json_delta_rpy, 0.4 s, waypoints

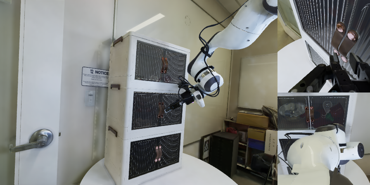R 699 -38 417, 53 61 -59, 74 -67 -2, 27. Camera 143 555 536, 82 -57 -3, -57 -82 6

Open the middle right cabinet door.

{"arm": {"position": {"x": 9.9, "y": 3.6, "z": -1.9}, "rotation": {"roll": -2.3, "pitch": 0.5, "yaw": -0.4}, "grip": 0.22}}
